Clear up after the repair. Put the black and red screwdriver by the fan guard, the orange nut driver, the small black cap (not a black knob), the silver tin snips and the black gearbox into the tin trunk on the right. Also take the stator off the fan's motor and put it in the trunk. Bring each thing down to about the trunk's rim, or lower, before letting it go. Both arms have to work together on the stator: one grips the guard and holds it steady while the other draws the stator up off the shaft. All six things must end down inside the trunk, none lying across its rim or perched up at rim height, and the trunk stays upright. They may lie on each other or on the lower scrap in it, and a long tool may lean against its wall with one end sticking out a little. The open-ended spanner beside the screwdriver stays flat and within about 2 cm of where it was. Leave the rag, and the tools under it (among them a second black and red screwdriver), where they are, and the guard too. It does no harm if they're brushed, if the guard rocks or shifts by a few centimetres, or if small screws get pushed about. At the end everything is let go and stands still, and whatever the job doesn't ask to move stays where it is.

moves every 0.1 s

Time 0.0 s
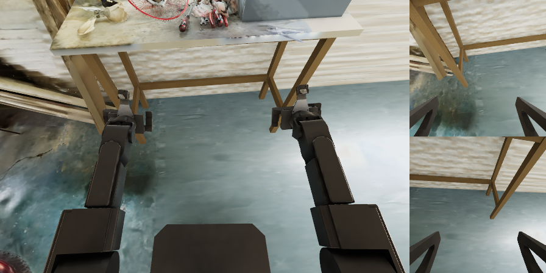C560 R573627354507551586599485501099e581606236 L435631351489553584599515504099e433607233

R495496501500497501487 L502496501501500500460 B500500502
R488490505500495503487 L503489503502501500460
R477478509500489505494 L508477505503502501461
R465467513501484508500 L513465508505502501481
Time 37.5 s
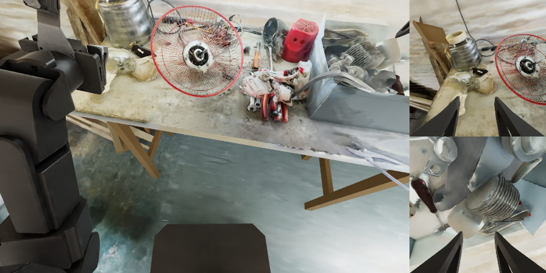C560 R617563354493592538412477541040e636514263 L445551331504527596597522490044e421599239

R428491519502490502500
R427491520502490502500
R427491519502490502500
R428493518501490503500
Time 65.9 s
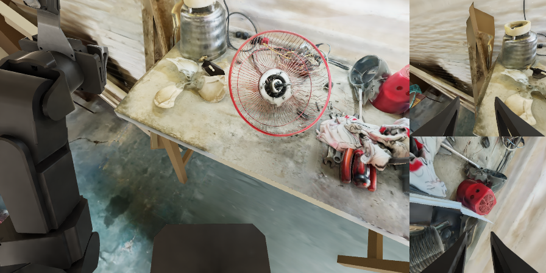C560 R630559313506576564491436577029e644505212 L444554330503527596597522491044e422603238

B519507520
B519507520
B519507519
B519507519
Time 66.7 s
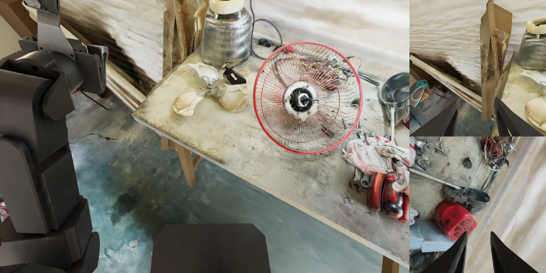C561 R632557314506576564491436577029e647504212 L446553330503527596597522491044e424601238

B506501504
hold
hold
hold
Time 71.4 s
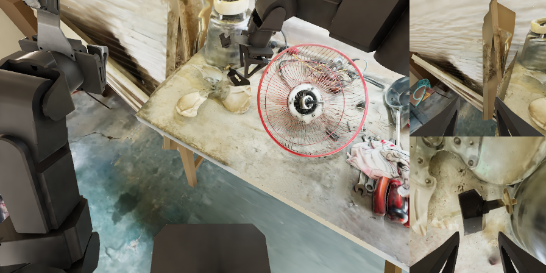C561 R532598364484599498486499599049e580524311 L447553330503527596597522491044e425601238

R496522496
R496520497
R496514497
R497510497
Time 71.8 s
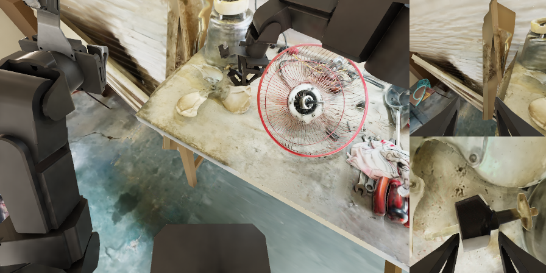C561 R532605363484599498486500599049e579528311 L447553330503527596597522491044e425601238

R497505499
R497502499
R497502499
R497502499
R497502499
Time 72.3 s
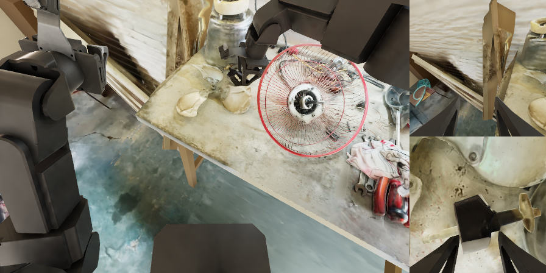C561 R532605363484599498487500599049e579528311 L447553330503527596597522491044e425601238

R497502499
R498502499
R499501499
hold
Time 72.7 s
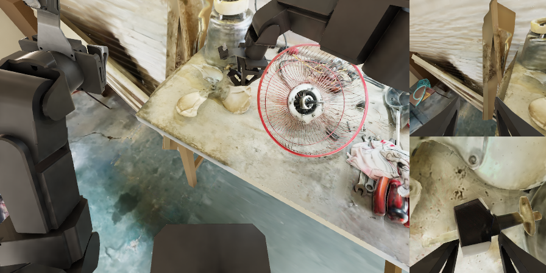C561 R531605363483599498487500599049e579529311 L447553330503527596597522491044e425601238

hold
R499500499500500500460
R500500499500500500460
R499500499500500500466
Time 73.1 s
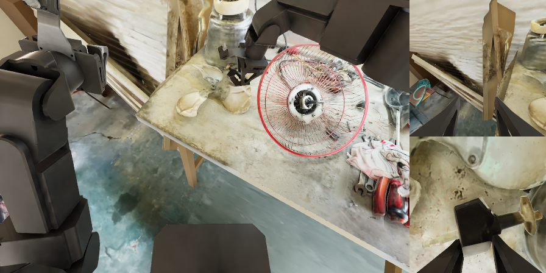C561 R531606363484599498487500599033e579529311 L447553330503527596597522491044e425601238

R500500500500500500468
R500500499500500500468
R500500500500500500468
R499498499499500500490
R500495500498500500490
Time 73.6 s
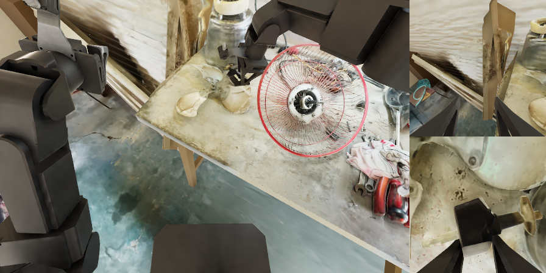C561 R531605363483599497487501599033e578529311 L447553330503527596597522491044e425601238

R499487501498499500490
R499480504499500499490
R497469506
R495460507
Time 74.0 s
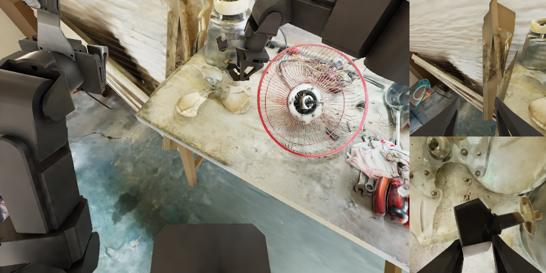C561 R529597362482598493487504599033e578525311 L447553330503527596597522491044e425601238

R494448506
R492439504502500499490
R501433501506505501490
R511433495507510503490
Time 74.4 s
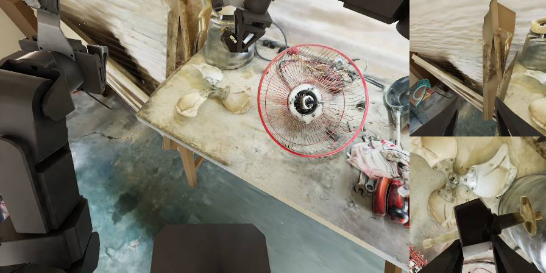C561 R525573363478598498495501600033e584513310 L447553330503527596597522491044e425601238

R532449476506512503490
R542463466506514502490
R549480452503513502490
R551491449502513501490e566488451
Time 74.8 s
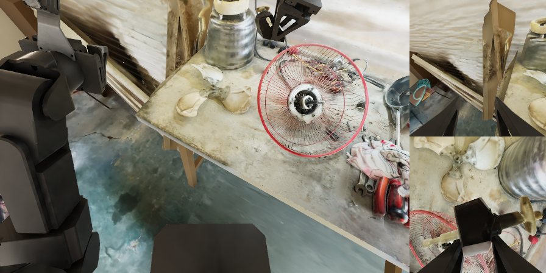C561 R544561352476597510522495597033e611505295 L447553330503527596597522491044e425601238

R550495448501512501490e559490447
R553496449501513499490
R553500449500514500490
R554501449501514500490
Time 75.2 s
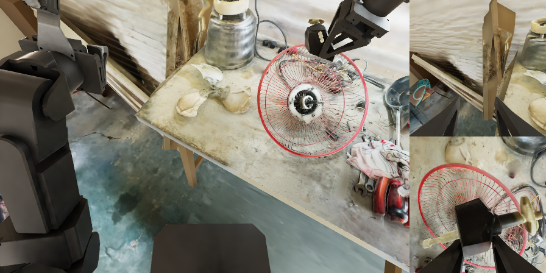C561 R566560334478596517545495589033e632504272 L447553330503527596597522491044e425601238

R554499451501515500490
R554499452501515499490
R555500453501516499490
R555500453501516499490
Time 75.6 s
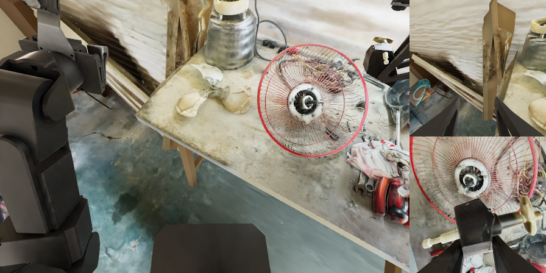C561 R589560316483596523565494576033e645505243 L447553330503527596597522491044e425601238

R556500454501517499490
R555500455502517499490
R555500455502518500490
R555499455501518500490
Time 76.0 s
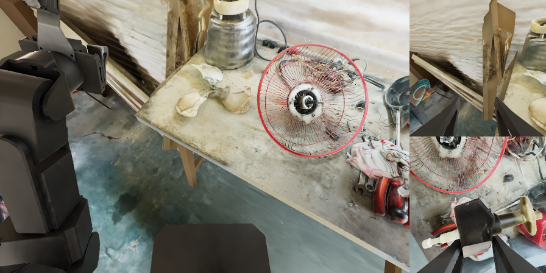C561 R612560298490596527582493557033e647507213 L447553330503527596597522491044e425601238

R556499456501518499490
R557499458502518500490
R560498459502519500490e480488444
R565497459503521499490e478482451
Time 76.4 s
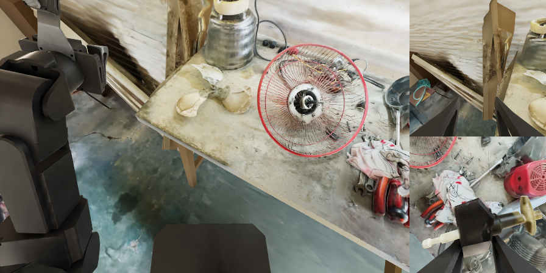C561 R633560281496595531592492537033e641507189 L447553330503527596597522491044e425601238

R566501454499521499490
R565498456502521500490
R565499456502521500490
R564500454501521500490e484491477
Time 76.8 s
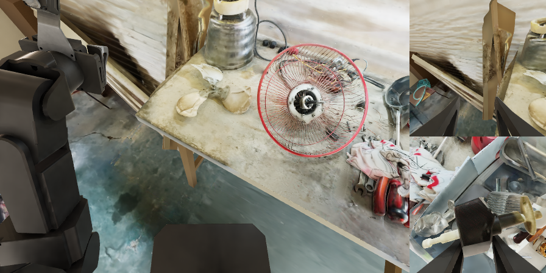C561 R657559264504594532599491512033e634503175 L447553330503527596597522491044e425601238

R565500454501521500490e487490483
R565503449499521501490
R565501450502521501490
R565501450502522501490
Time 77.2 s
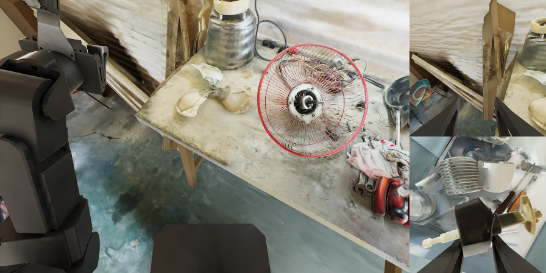C561 R681558248512594532599491488033e631501171 L447553330503527596597522491044e425601238

R564504448501522502490
R564505448501522502490
R561515451501523502490e511501515
R555525458500522504490e517505524
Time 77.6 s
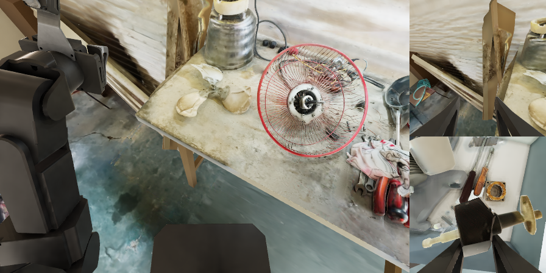C561 R704561230519594530592495460033e633502174 L447553330503527596597522491044e425601238

R540546466496519506490
R532558473497519506490
R515560484497514506490
R507554491498511504490
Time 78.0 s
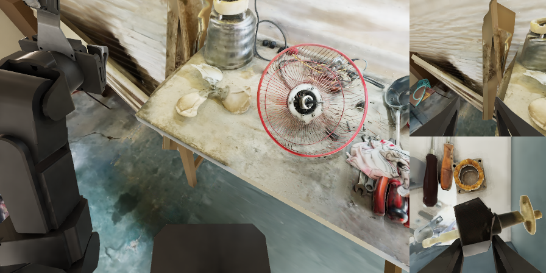C561 R714582222517596523581499441033e639509184 L447553330503527596597522491044e425601238

R501544497499505502490
R500536498
R501523498
R501516497
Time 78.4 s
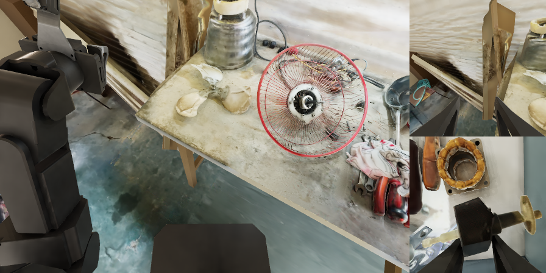C561 R713594222517596522579501439033e641515187 L447553330503527596597522491044e425601238

R502508498499501500518e500511499
R502504499499501500518e499509498
R502501502502501500516
R502500498
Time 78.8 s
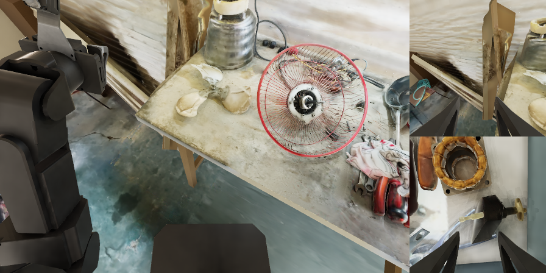C561 R713596222516596521580500440049e641517187 L447553330503527596597522491044e425601238

R502500498
R501500498
hold
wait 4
R500493500
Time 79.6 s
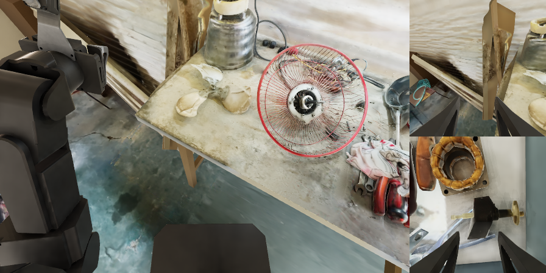C561 R714595222516596521579500439049e641517187 L447553330503527596597522491044e425601238

R500486500500498500500
R499467500500494500500
R499453499500492500500
R493441509501489499500
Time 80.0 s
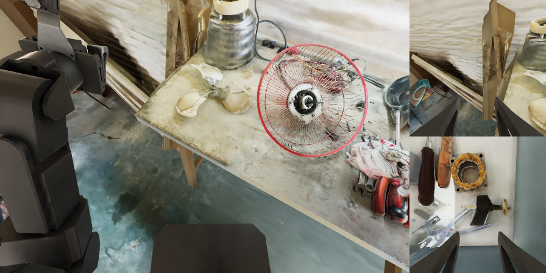C561 R714580222514596523584501446049e640511184 L447553330503527596597522491044e425601238

R486438518501486499500
R470452537502482499500
R460469552502481499500
R449486561501479500500
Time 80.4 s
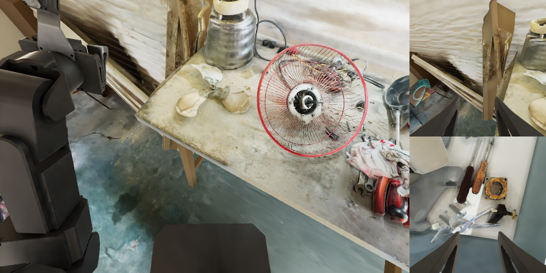C561 R703563235510596528593501464049e637504180 L447553330503527596597522491044e425601238

R447496563501479500500
R444501561500479501500
R445501561500481500500
R445501564500480500500e509491521
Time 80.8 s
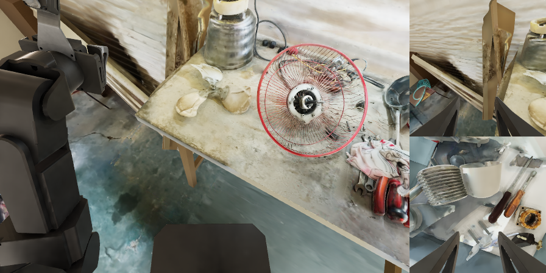C561 R685562257504595531599501485049e637504182 L447553330503527596597522491044e425601238

R442502565500479500500e512491528
R443503561499480501500
R443503560500480501500
R445502561500481500500
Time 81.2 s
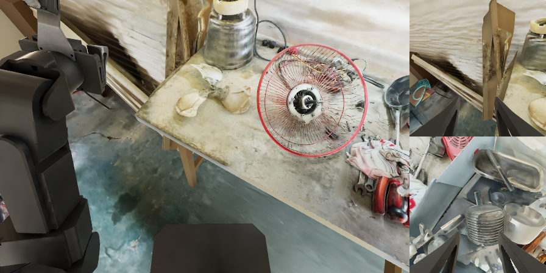C561 R666562280496595532600501509049e642503194 L447553330503527596597522491044e425601238

R443502560500480500500
R444502559501480500500
R445502557500481500500
R446502556500482500500
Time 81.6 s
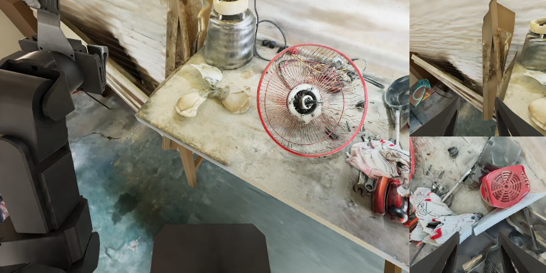C561 R646563303489595530595501532049e647505212 L447553330503527596597522491044e425601238

R446502557501482500500
R448510555501482500500
R451518554501481500500
R466534539500485500500
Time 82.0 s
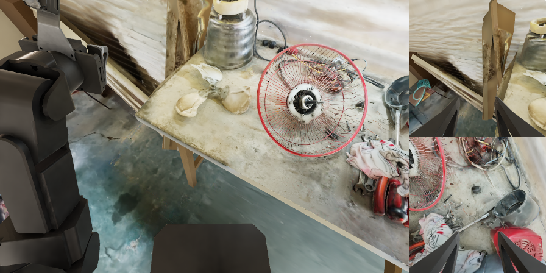C561 R626565326481593531583499556049e647508234 L447553330503527596597522491044e425601238

R479546526499489500500
R493545506495494499500e497516523
R500533500496498499500e498514512
R498514501
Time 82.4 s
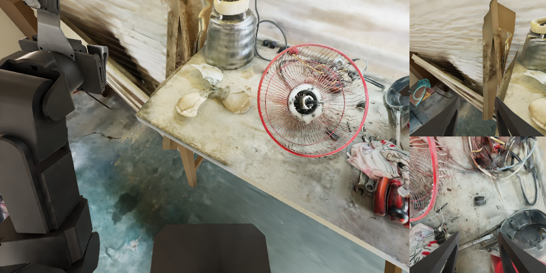C561 R623580329479594526578500562049e646513244 L447553330503527596597522491044e425601238

R497504501
R496503501
R496502501
R496502501
R496502501
R497502501
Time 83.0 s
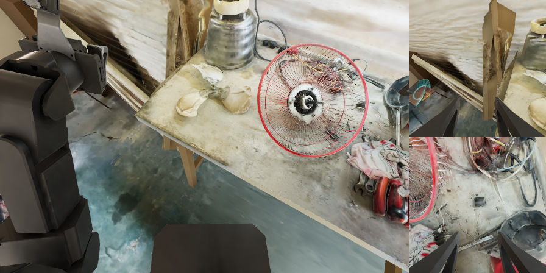C561 R622580329479594526578500563049e646513244 L447553330503527596597522491044e425601238

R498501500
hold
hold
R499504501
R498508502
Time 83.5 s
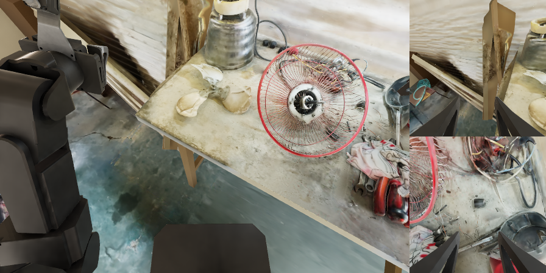C561 R622580330479594527578499563049e646513245 L447553330503527596597522491044e425601238

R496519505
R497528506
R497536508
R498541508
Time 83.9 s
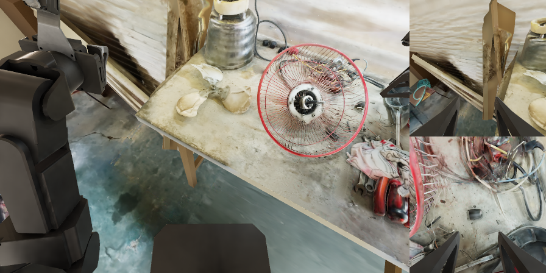C561 R619589335478593529577498564049e644517251 L447553330503527596597522491044e425601238

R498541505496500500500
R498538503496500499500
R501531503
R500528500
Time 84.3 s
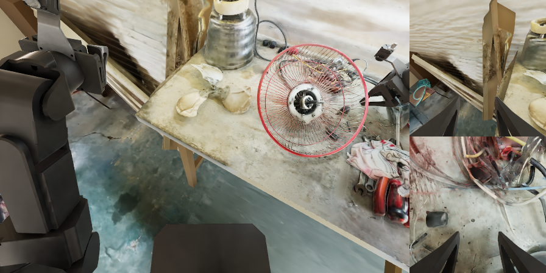C561 R617600338477593528577499564049e642521258 L447553330503527596597522491044e425601238

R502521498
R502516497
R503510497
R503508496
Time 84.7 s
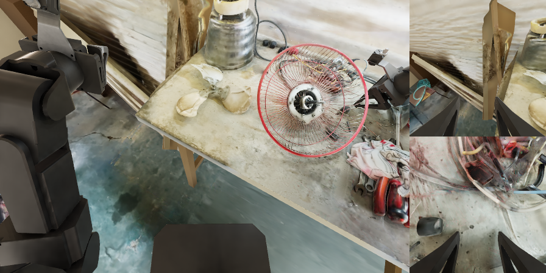C561 R616603339478594528577499564049e641523259 L447553330503527596597522491044e425601238

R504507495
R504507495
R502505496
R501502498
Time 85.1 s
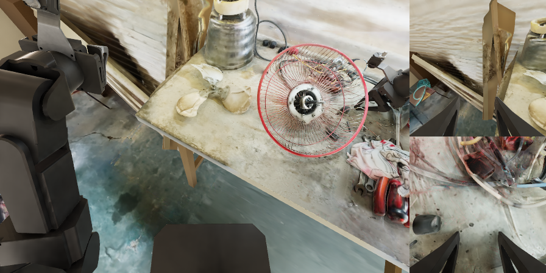C561 R617605338478594526577500564049e641523260 L447553330503527596597522491044e425601238

hold
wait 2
R500500500500499500496
R500499500501497501500
R500497500501492501500
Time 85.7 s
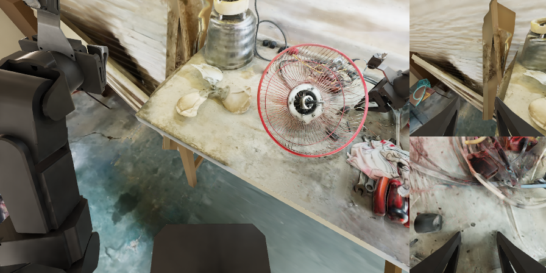C561 R617605337476594525574500567045e641523260 L447553330503527596597522491044e425601238

R501496500501489500500
R501494503503487501500
R500492504503485502500
R501490505503485502500
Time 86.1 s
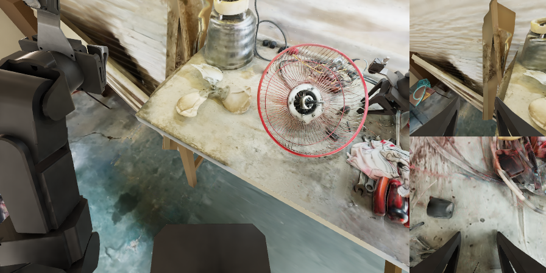C561 R616605335470593520557501582045e640523262 L447553330503527596597522491044e425601238

R501490506503486502500
R499489505503486504500
R499489505503485504500
R499487507504486505500
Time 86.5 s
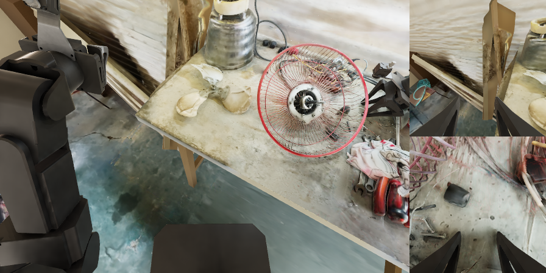C561 R617604333462592512535502594045e638523265 L447553330503527596597522491044e425601238

R497485509504486506500
R495485507503486507500
R493485507503486508500
R492485506503486508500
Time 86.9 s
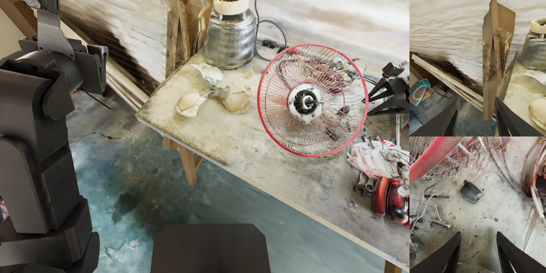C561 R617602332453588505515503599045e636523269 L447553330503527596597522491044e425601238

R492486504503486508500
R493490500502485506500
R492494496500484506500
R490493496500483506500
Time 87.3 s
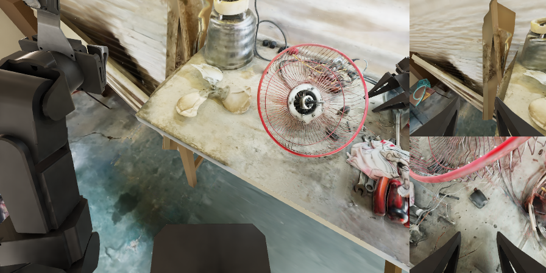C561 R615598332442581495492500600045e633519274 L447553330503527596597522491044e425601238

R491493496500483506500
R493493496500485506500
R494495497500487505500
R496496499500491503500
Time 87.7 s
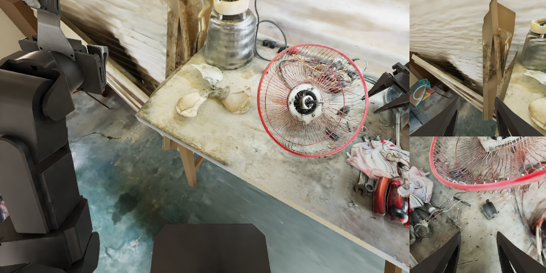C561 R613597329437576482471499596045e630517279 L447553330503527596597522491044e425601238

R498496501500496501500
R501496503
R500496504e497494504
R500496504e497494503
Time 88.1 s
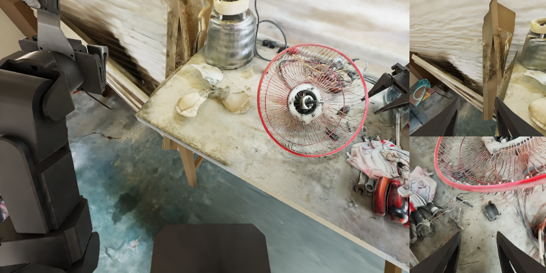C561 R613597329437575480469499595045e629516280 L447553330503527596597522491044e425601238

R499496504
R499497503
R498497503
R498498502
R499498502
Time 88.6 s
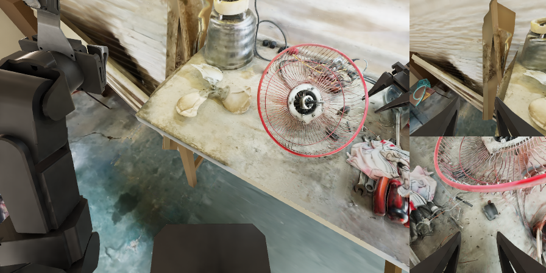C561 R613596329438576480469499595045e628516280 L447553330503527596597522491044e425601238

R499498501
hold
hold
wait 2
R498502501
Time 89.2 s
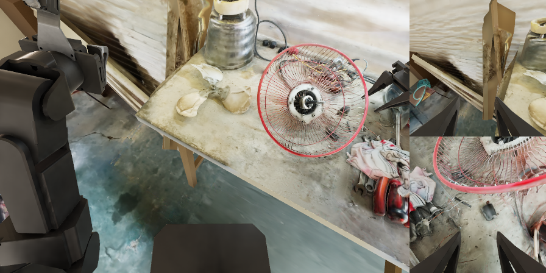C561 R613596330437575481469499595045e628516280 L447553330503527596597522491044e425601238

R495504502500499501500
R489508504499498501500
R485512506498498501500
R482518503498497501500
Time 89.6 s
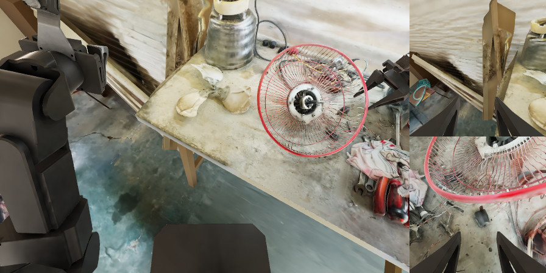C561 R608598332437575479466499594045e626517283 L447553330503527596597522491044e425601238

R482520501498498501500
R486517499498499502500e490507511
R489514498e491505509
R498514494498498497500
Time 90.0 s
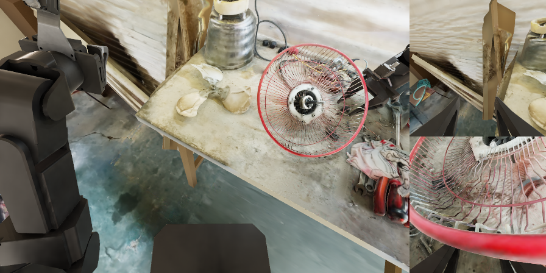C561 R602604333435573477465499594045e622520287 L447553330503527596597522491044e425601238

R499507496
R499506496
R499505497
R499504497
R499503497
R500503497
R500503497
R500503497
R500503497
R500503498
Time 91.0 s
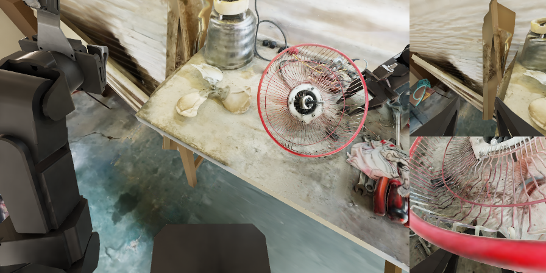C561 R601604333436573477464499593045e622520287 L447553330503527596597522491044e425601238

R500502498
hold
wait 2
R500500500499500500495
R500500500499500500495
